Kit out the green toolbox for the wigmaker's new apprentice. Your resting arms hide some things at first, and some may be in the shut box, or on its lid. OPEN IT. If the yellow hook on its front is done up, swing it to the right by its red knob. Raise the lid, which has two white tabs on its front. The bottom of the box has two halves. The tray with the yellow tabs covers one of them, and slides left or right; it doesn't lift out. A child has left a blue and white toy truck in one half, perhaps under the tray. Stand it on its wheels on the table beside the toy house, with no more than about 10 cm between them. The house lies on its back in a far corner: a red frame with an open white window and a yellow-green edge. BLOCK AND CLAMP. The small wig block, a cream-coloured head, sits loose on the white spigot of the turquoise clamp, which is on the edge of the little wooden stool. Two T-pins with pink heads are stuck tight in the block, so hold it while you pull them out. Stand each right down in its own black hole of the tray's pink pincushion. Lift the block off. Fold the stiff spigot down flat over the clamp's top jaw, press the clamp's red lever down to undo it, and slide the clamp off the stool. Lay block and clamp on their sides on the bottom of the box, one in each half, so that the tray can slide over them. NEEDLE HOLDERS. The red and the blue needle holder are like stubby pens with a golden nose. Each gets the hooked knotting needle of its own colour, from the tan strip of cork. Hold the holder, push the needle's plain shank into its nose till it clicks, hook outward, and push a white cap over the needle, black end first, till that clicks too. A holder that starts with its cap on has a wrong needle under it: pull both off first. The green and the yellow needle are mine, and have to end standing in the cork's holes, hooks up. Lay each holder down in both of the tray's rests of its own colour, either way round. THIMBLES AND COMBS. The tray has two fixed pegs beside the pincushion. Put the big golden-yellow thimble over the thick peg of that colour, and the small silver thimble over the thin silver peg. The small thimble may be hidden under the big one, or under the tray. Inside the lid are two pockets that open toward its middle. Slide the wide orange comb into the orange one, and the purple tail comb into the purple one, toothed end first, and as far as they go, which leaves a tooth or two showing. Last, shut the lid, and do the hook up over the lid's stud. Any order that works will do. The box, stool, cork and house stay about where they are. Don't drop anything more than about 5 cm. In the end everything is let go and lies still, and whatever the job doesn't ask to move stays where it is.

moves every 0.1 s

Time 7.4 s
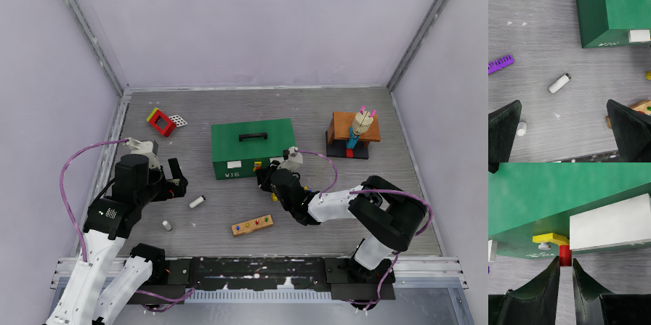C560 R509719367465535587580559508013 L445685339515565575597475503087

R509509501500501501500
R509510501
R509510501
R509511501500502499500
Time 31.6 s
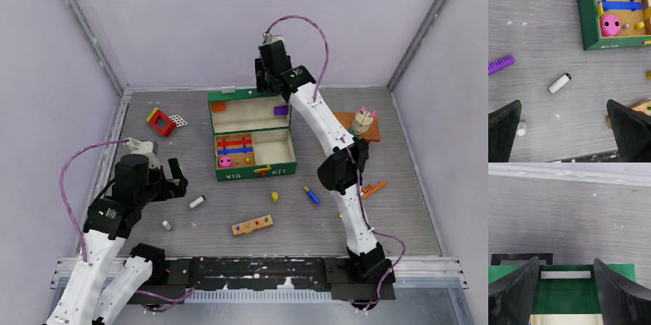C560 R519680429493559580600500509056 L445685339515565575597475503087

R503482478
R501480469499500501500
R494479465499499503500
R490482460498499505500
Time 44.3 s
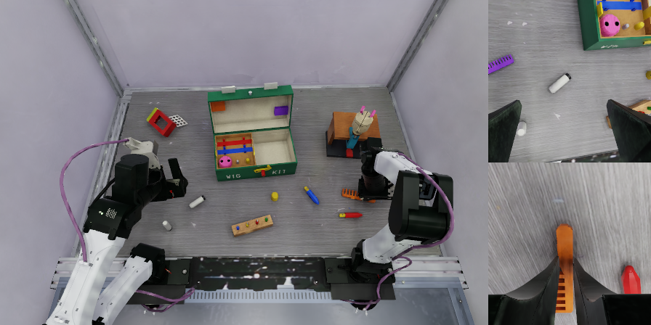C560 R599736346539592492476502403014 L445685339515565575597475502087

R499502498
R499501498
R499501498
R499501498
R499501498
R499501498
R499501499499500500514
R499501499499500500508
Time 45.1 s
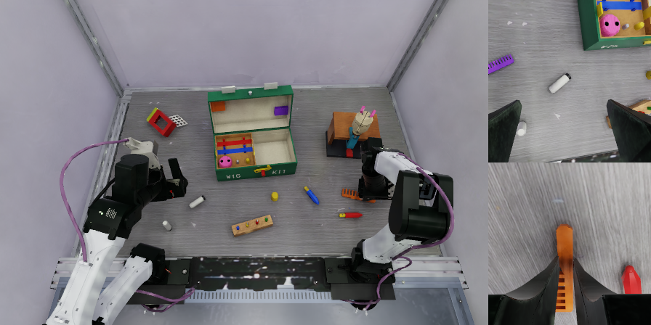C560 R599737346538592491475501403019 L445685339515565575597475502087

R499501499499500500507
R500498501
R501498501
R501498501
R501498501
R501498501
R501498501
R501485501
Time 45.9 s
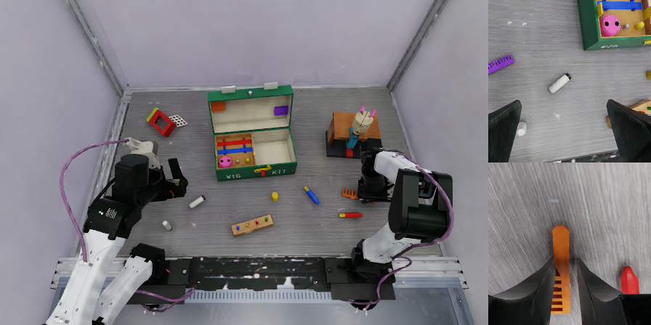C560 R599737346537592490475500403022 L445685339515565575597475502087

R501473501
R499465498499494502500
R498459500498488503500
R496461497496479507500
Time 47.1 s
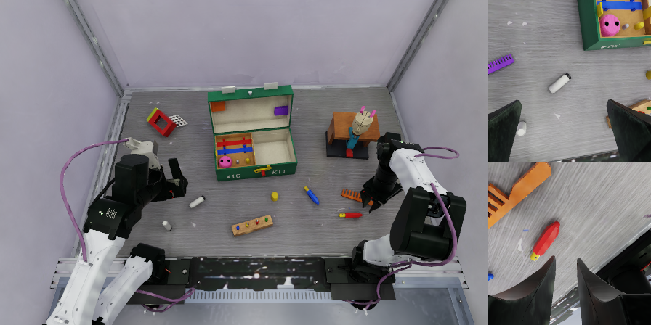C560 R594721331512598487561483423022 L445685339515565575597475502087

R496481480502439519500
R497485481504438519500
R497489481505437518500
R498493485508438518500
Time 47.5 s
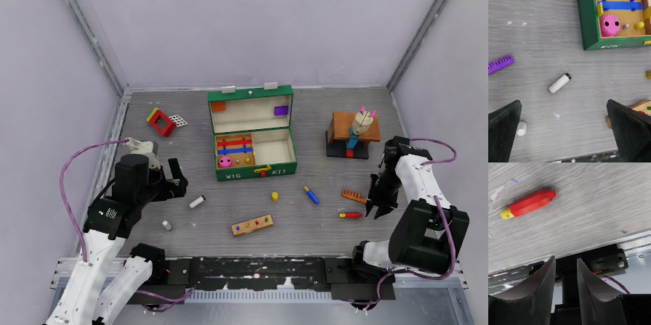C560 R594719325499600491594498467022 L445685339515565575597475502087

R499495490511438517500
R500498499514438517506
R500500506517438516506
R501502516520438515505
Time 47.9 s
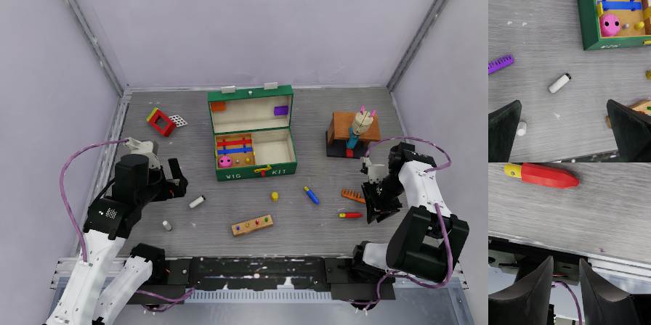C560 R595720323486599494597515521027 L445685339515565575597475502087

R502504524523439515500
R504506535526441513500
R505509544528442512500
R506511551528446510500
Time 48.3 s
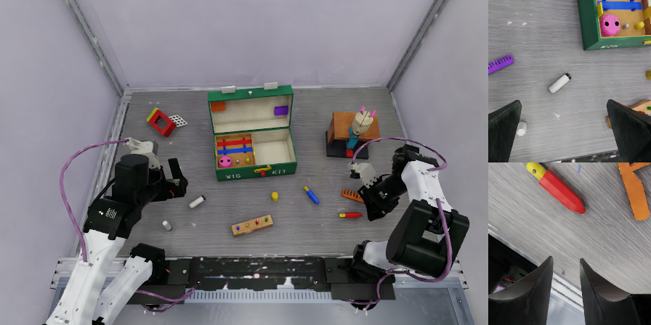C560 R596724329473596499570521569027 L445685339515565575597475502087

R507510556529450509500
R508505557529458507500
R509501557528465506500
R507496548524474504500
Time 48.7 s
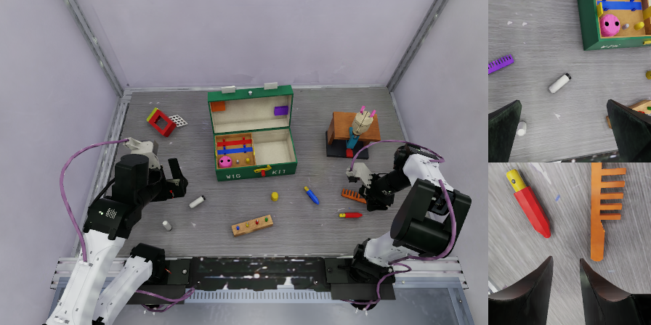C560 R598729340464593503537512592027 L445685339515565575597475502087

R505494539520481502500
R502491528515488501500
R501490522512493501500
R501489518509496501500
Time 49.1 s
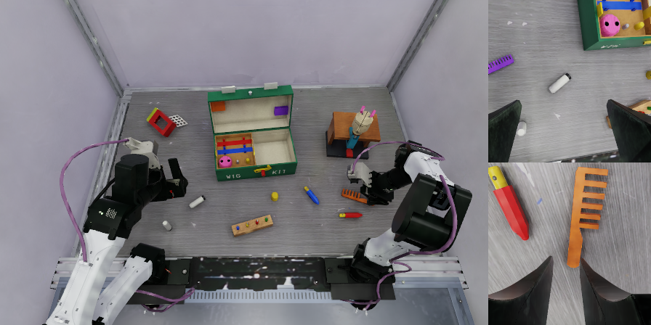C560 R598730345462592506526504597027 L445685339515565575597475502087

R501489517508498501500
R501490516507499501500
R501490515507499501500
R501491513506500500500
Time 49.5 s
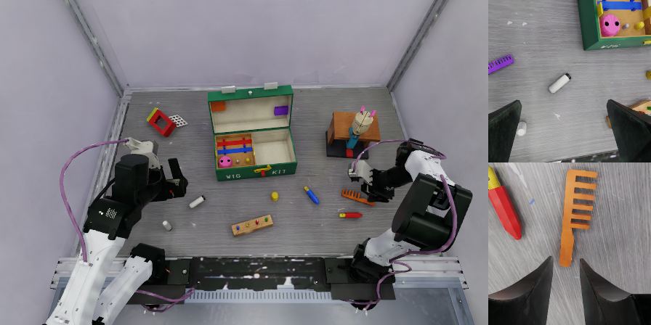C560 R599728347461592509524501597027 L445685339515565575597475502087

R500494508504500500500
R500497504
R500497502
R500498501
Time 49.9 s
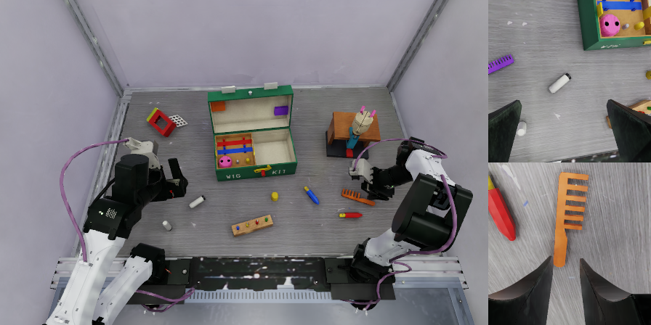C560 R599728349461591511524499597027 L445685339515565575597475502087

R500498501
hold
hold
hold
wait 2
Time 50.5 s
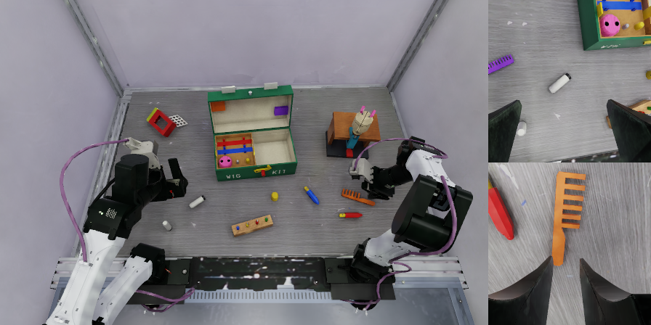C560 R599727349461591512524498597027 L445685339515565575597475502087

hold
R497506496499507500500
R494511493498513501500
R494518492498512501500
R494523494498509501500
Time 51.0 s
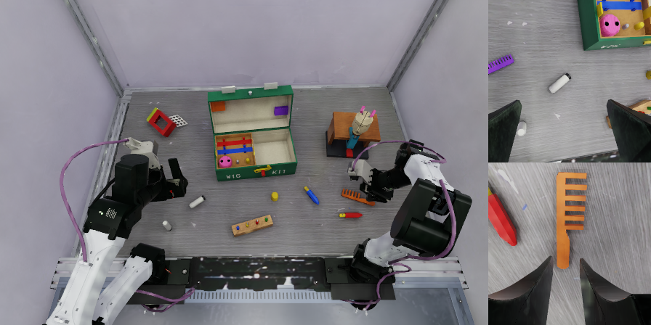C560 R598729347463592515532497595027 L445685339515565575597475502087

R496522498498505501500
R497521500499503501500
R496518499
R495518497497501502500
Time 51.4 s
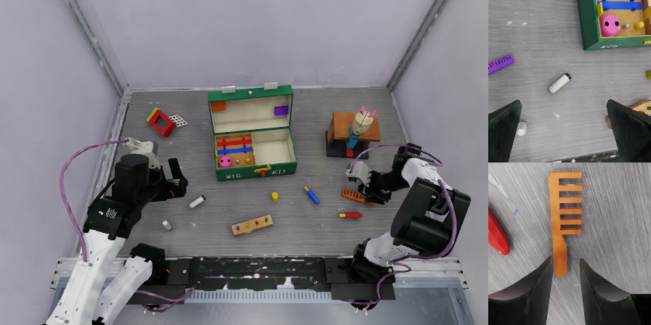C560 R599733348464592518535495594027 L445685339515565575597475502087

R495516495496500502500
R494514495496500502500
R494512494496500502500
R494511493496500502500
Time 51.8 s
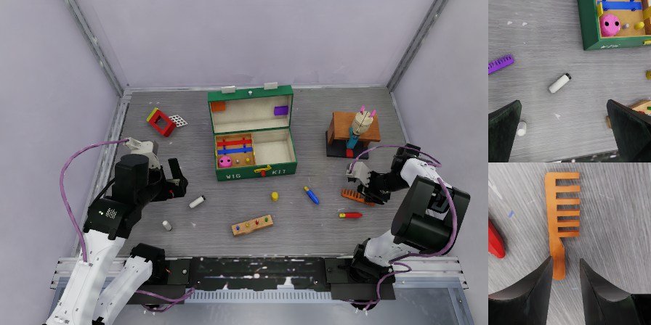C560 R599734349464592519535495594027 L445685339515565575597475502087

R494510493496500502500
R494510493496500502500
R494509493496500502500
R496505496497501502500
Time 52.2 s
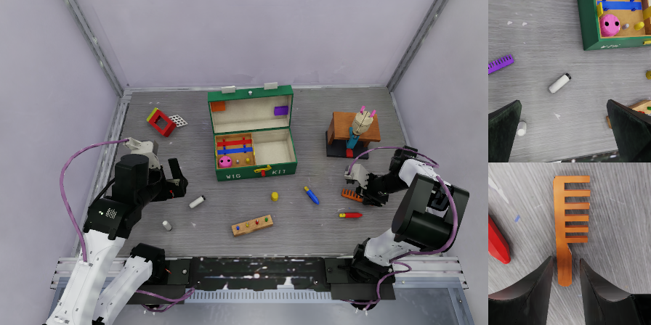C560 R598736347463592516535498594027 L445685339515565575597475502087

R499502499
hold
hold
hold
hold
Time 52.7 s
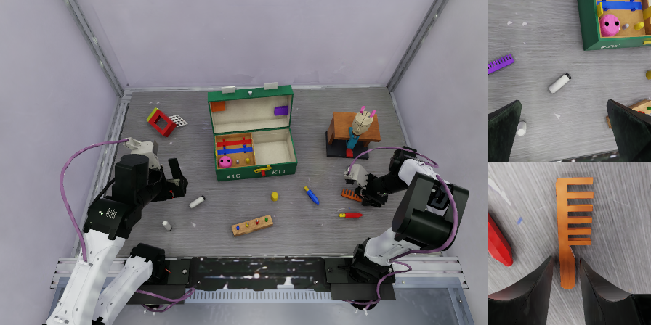C560 R597737347462591515536499593027 L445685339515565575597475502087

R500499501501500500472
R501499501501500500472
R501499501500500500483
R501499500500500500487
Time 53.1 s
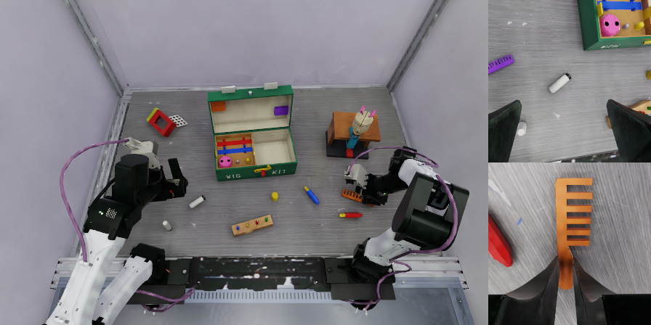C560 R597737347462591515536499593014 L445685339515565575597475502087

R501499500500500500487
R501499500500500499487
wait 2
R501486500
R500472501501499499490
R495458513508494492490
R490450525517488485490
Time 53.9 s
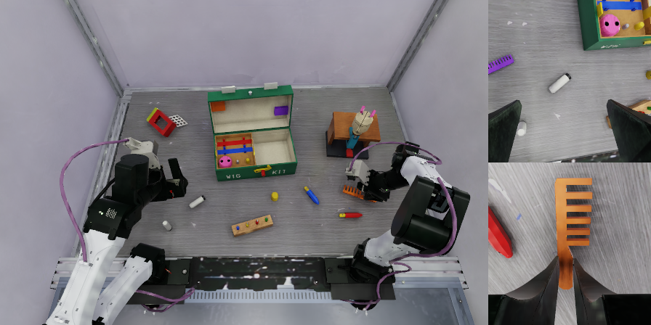C560 R597730350464591518533494594014 L445685339515565575597475502087

R479446537525483479490
R475447544529482476490
R477452549530485478490
R480454554531489481490
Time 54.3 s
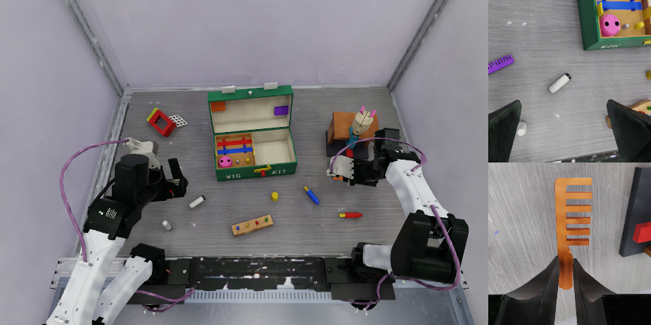C560 R585716360473590534508467594014 L445685339515565575597475502087

R482459552530493485490
R481460551530495488490
R481462547529497491490
R482464543528498493490
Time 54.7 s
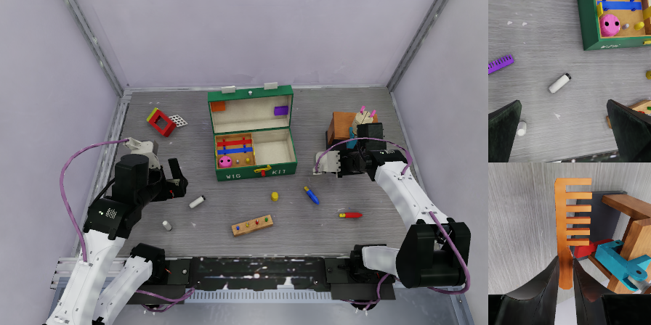C560 R576708371477583550494447585014 L445685339515565575597475502087

R484468538525499495490
R484472534523500496490
R484475530521500497490
R483477528520500498490
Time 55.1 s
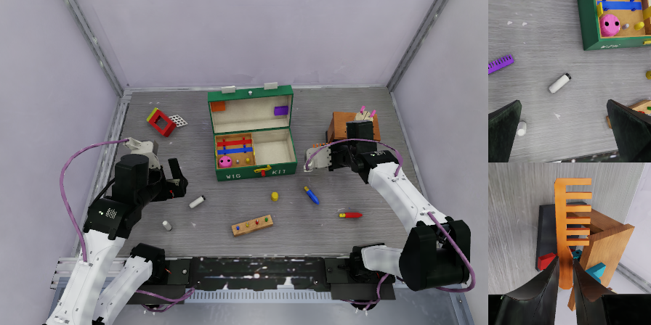C560 R570702379476575562488434574014 L445685339515565575597475502087

R483479527519501499490
R482480526518501500490
R480482526518501500490
R478483527519501501490
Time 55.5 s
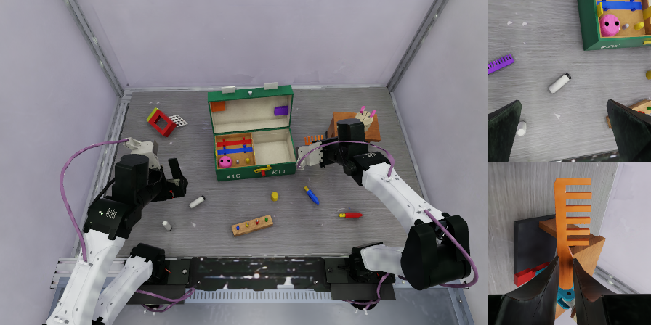C560 R562699384473567570485426565014 L445685339515565575597475502087

R474483528520500502490
R470481529521500503490
R463478531524500505490
R457475533526500507490
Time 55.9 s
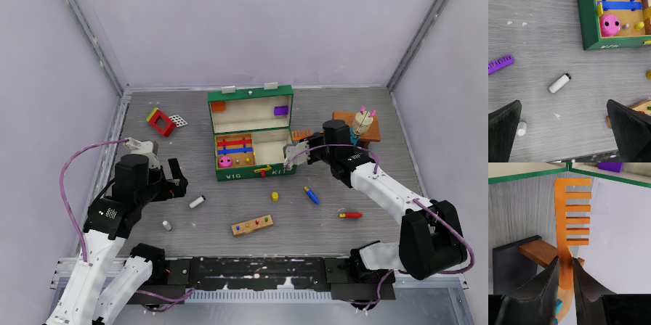C560 R551698390468557575483418555014 L445685339515565575597475502087

R450474535527500509490
R445471536528500511490
R444469537528501512490
R444465537528501514490
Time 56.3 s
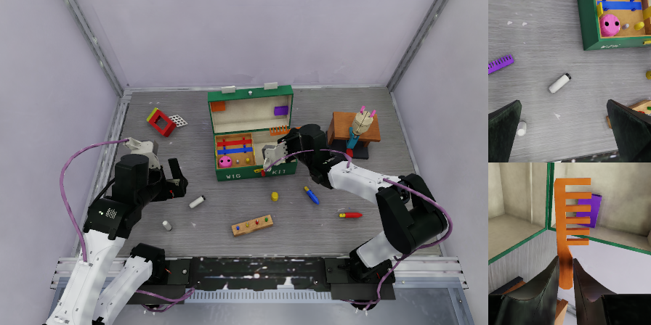C560 R533701396459545580483411542014 L445685339515565575597475502087

R446460541527502515490
R448457543525503516490
R451462546522504515490
R455469547519504513490
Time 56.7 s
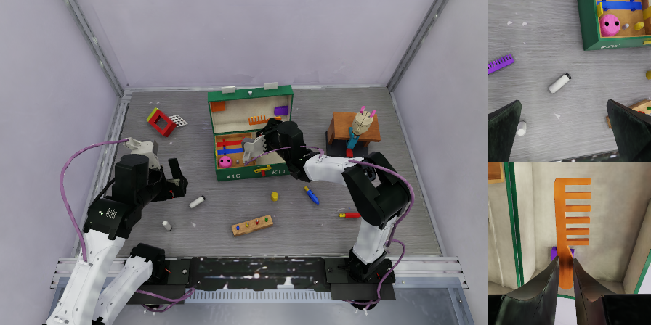C560 R516700408454531583489405529014 L445685339515565575597475502087

R468474538515505511490
R480476528512505509490
R492473516510505508490
R497471510510505508490
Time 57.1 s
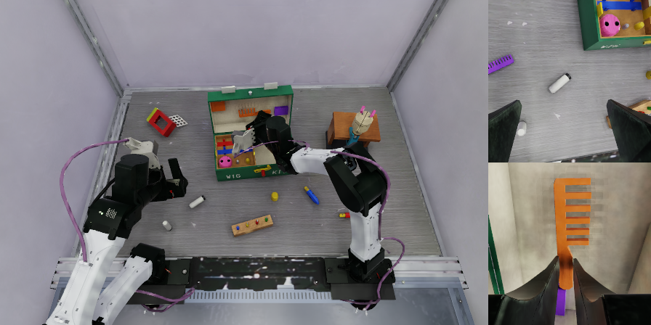C560 R509701415453526584492403525014 L445685339515565575597475502087

R499472507509505507490
R500475505508505507490
R500477505508505506490
R500477505508504506490
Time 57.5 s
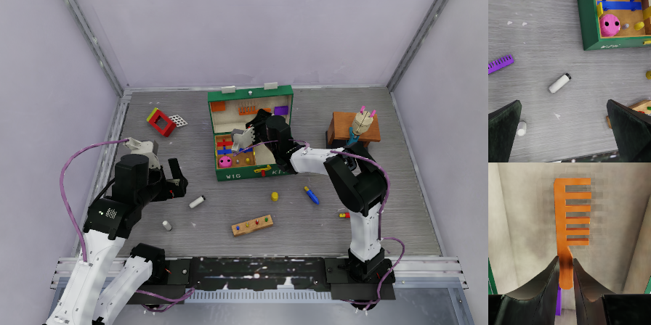C560 R509699416454523586493403523014 L445685339515565575597475502087

R499478505507504506490
R499482504506502505490
R500489502504502503490
R501496501
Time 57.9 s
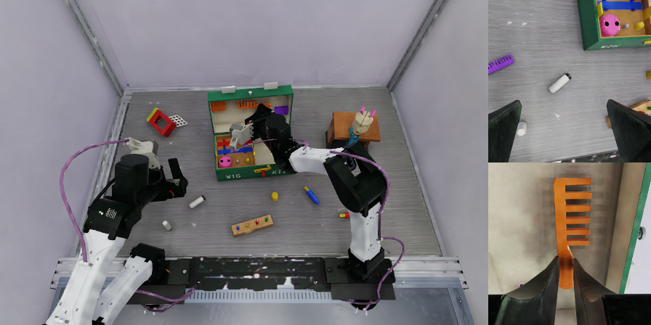C560 R509694417456516588499401517014 L445685339515565575597475502087

hold
R500503499
R499504499
R500504499
R499504499
R500504499
R500504499
R500503499
R500503499
R500503499
R493506500498501499490
R487508500498503499490
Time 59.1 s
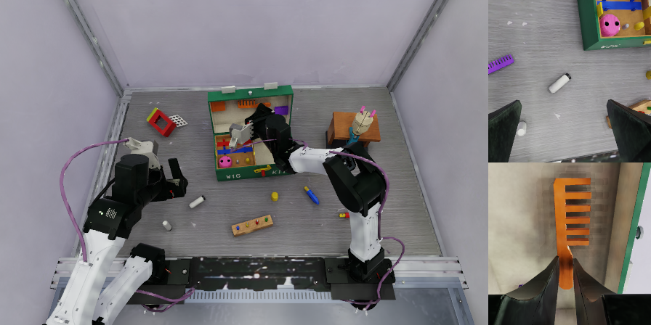C560 R508694417456516588499401517014 L445685339515565575597475502087

R479508502498503499490
R475503504499503500490
R479498505500503500490
R486495506500503501490
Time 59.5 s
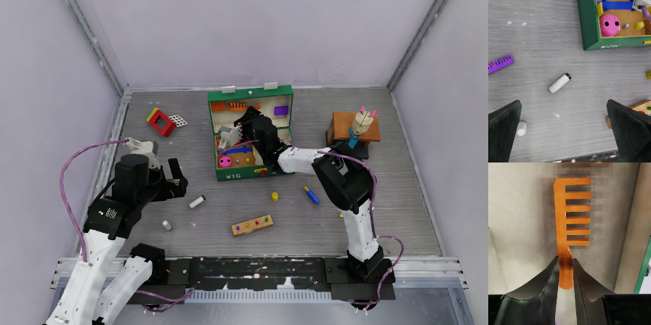C560 R500697417456517588497402518014 L445685339515565575597475502087

R491496505500503501490
R494497505500503501490
R497498504
R499498503
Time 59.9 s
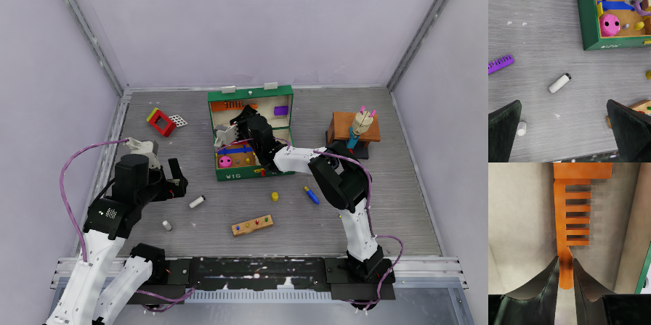C560 R498697418458517589498402518014 L445685339515565575597475502087

R500497502
R499496502
R500496502
R500497501
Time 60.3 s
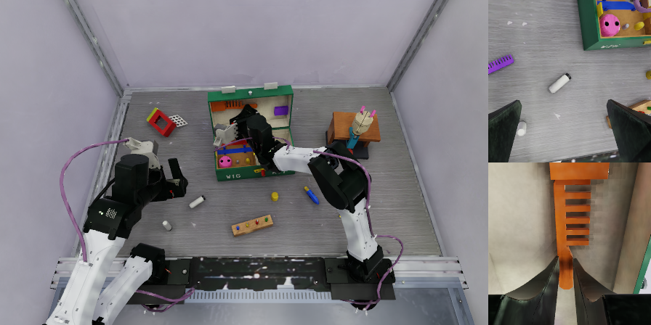C560 R497696418458517589498402518014 L445685339515565575597475502087

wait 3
R499500500500499500490
R497499500501497500490
R497499500
R497499500
R498499500
R498499500
hold
hold
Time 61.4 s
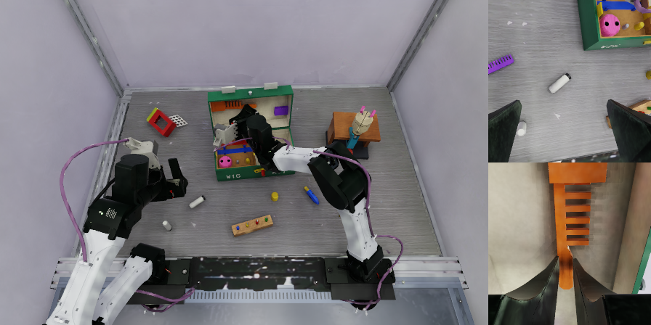C560 R497696418457517589499402518014 L445685339515565575597475502087

R496499500
R494500500
R495500500
R496500500
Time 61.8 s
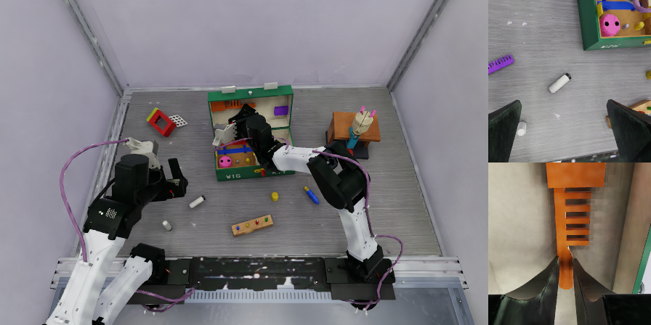C560 R496696418456516589499402517014 L445685339515565575597475502087

R497500499
R497500498
R497500498
R498500498
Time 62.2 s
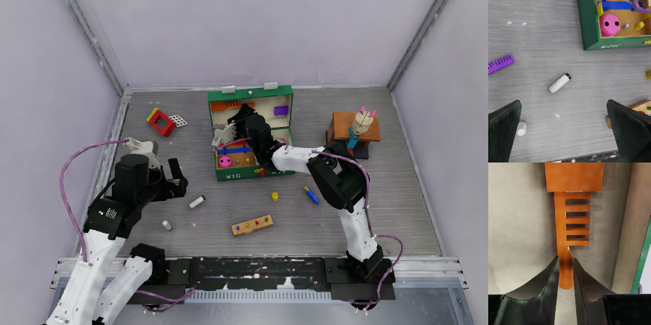C560 R495695418456516589499401517014 L445685339515565575597475502087

hold
hold
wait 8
R491501499
R482501499
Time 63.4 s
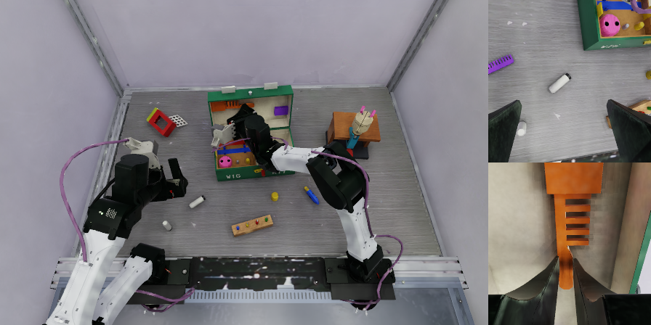C560 R494695418456516589499401517014 L445685339515565575597475502087

R476501498500499500490
R475502498
R479502498
R481501498499499501490
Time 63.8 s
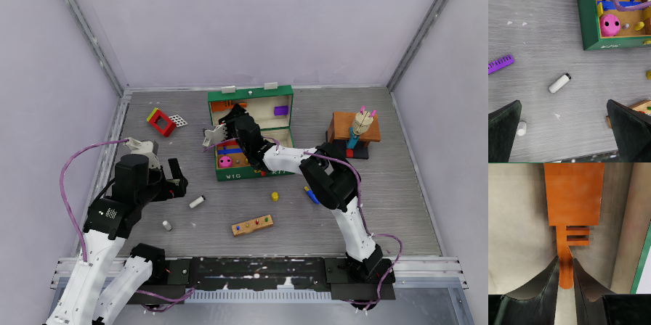C560 R488695418457516589498401516014 L445685339515565575597475502087

R485501498
R489502498
R494502498
R495502498
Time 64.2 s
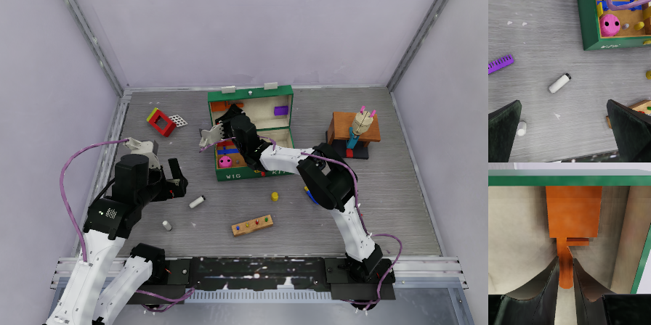C560 R486695418457516589498401517014 L445685339515565575597475502087

R495502498
R495502498
R496502498
R496502498
R496501498
R496501498
R496501498
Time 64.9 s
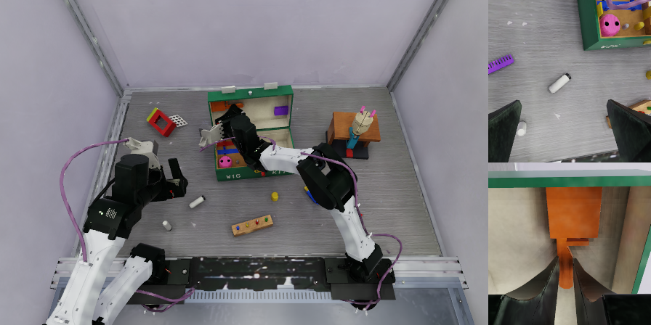C560 R486695418457516589499401517014 L445685339515565575597475502087

R497501498
R497501498
R497501499
R497501499
R497501499
R497501499
R497501499
R497501499
R497501499
R497500499
R498500499500498500514 L490513504494509511500
R498500499500498500508 L480527507489518522500
R498500499500498500507 L471538510484528530500
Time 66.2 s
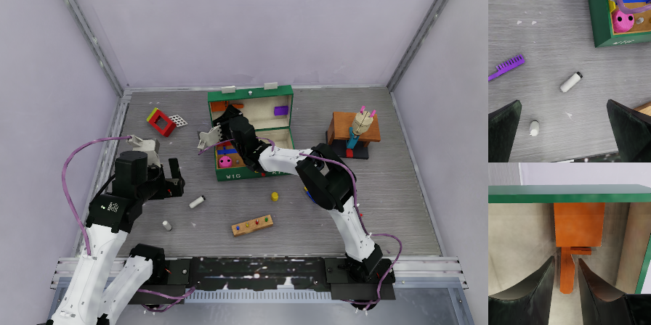C560 R481697416451517586498402518023 L441689341511570570599485499087

R506498503 L469543509481536532500
R523489500502507500500 L469542507481543527500
R530485492502509500500 L469539507483546522500
R548476479500509502500 L470538508486548516460
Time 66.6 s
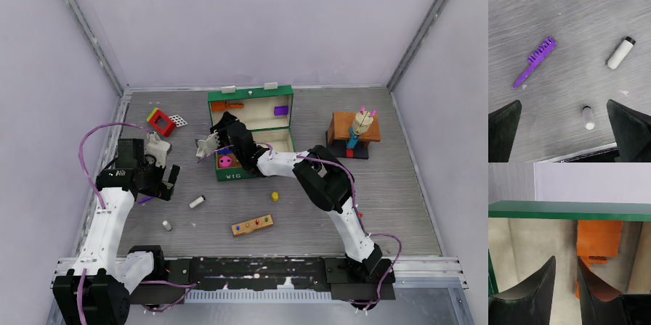C560 R481702412450521584494402521022 L429704344509588547594507468082

R565458471499510505500 L472537510488550510460
R575440472499512511500 L473537512492550504460
R577434478498513516500 L473538515494550499472
R580448485493516518500 L478534514498544495477
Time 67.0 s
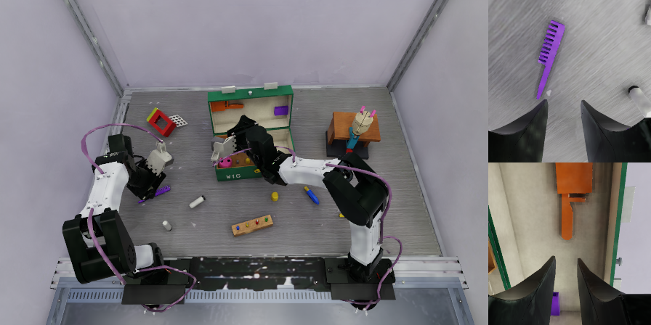C560 R497689401452520585504403525022 L417719347520595526574503432027

R584473486486517517500 L483528515502539492489
R586492484479519518500 L492516513505530492500
R587499479475520520500 L497507511506522493500
R585501474473522524500 L503500508506514494500
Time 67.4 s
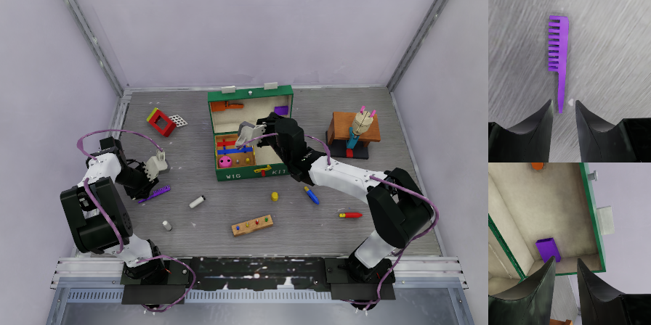C560 R520683397462526589527411538022 L412727350530594519553500415022

R585503468472524526500 L505496505504509495500
R581509460472525527500 L506495503502505495500
R578515454471526527500 L506495501501503495500
R573520446471527527500 L506496500500501495500
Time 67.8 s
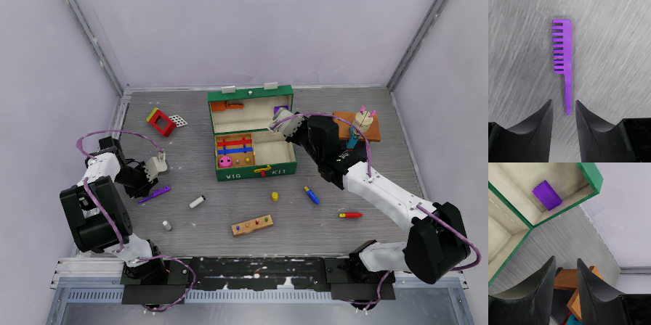C560 R543680388472536589558433546022 L412726352531593521548503412022

R569521441472527527500 L506496498499500495500
R564522435473528527500 L505497498499500495500
R560523431474529526500 L504498497499500496500
R553524428474529526500 L504500496498500497500
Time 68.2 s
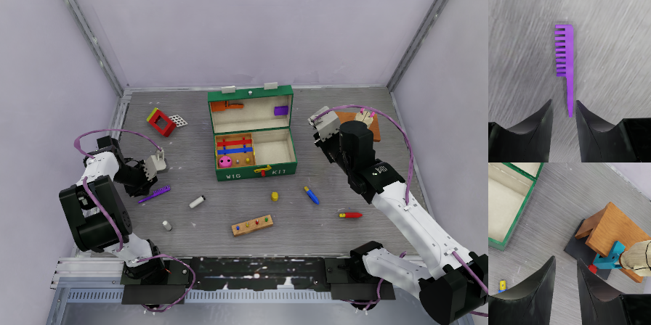C560 R560680371481547586584463539022 L412725353534591522548503412022

R549526425474530525500 L503500496
R542528428475529523500 L502500497
R536529431476527521500
R526526446480521515500
